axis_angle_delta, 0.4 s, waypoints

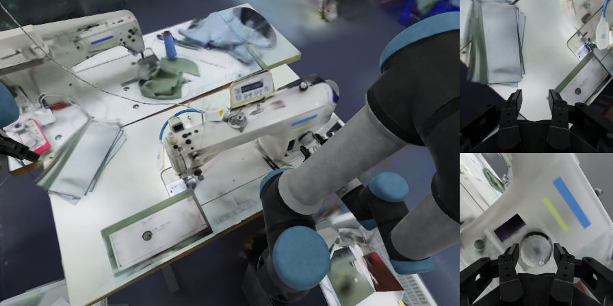R 275 -473 101, 100 0 0, 0 -59 81, 49. L 482 254 291, 2 -30 -95, -69 -70 20, 38. Camera -28 -13 810, 47 -25 -85, -47 -88 0

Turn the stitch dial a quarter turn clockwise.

right position: 0.3 0.1 0.0; rotation: 0.38 -0.16 0.91 0.2; gripper: 4.9
left position: 0.0 0.0 0.0; gripper: 3.8
